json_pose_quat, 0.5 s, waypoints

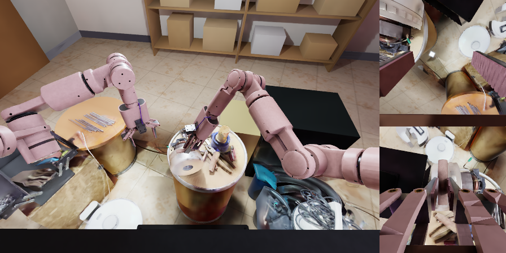R 457 20 188, -8 42 -90, 98 18 0, 14. L 490 190 190, -6 -4 -100, -50 87 0, 81. Base. Camera 62 1 778, 65 1 -76, 0 -100 -1
{"right": {"position": [0.457, 0.020, 0.188], "rotation": [0.169, -0.625, -0.749, -0.141], "gripper": 0.014}, "left": {"position": [0.490, 0.190, 0.190], "rotation": [0.036, 0.258, -0.965, 0.011], "gripper": 0.081}, "base": [0.000, 0.000, 0.000]}

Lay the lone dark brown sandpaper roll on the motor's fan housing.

{"right": {"position": [0.460, 0.019, 0.174], "rotation": [0.167, -0.625, -0.749, -0.143], "gripper": 0.007}}
